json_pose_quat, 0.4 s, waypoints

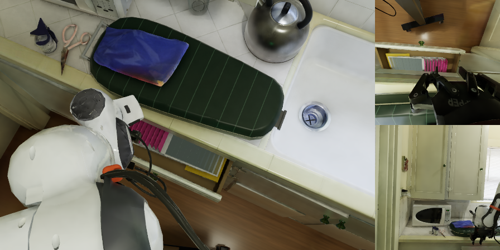R 401 144 17, 7 1 -100, 22 97 3, 68. Camera 171 -82 997, 28 3 -96, 12 -99 0
{"arm": {"position": [0.401, 0.144, 0.017], "rotation": [0.036, 0.112, 0.993, 0.010], "gripper": 0.068}}

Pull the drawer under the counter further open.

{"arm": {"position": [0.377, 0.091, -0.023], "rotation": [0.046, 0.119, 0.992, 0.017]}}
